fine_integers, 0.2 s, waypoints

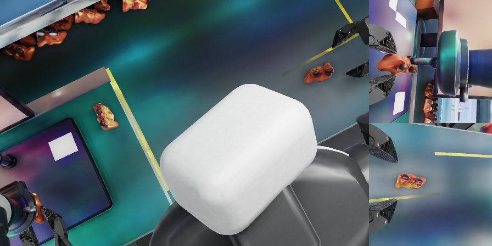R 214 -427 77, 2 42 -91, 100 -5 0, 67. L 214 392 85, 97 8 -23, 8 -100 1, 38. Camera 95 66 1165, 14 -7 -99, -46 -89 0
21391,-42738,7727,-20411,-19344,-4468,6713,21427,39169,8533,-24315,-1136,-19189,3844

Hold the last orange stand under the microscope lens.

21390,-42731,7726,-20394,-19349,-4483,6792,21486,39457,8660,-24209,-1184,-19186,0
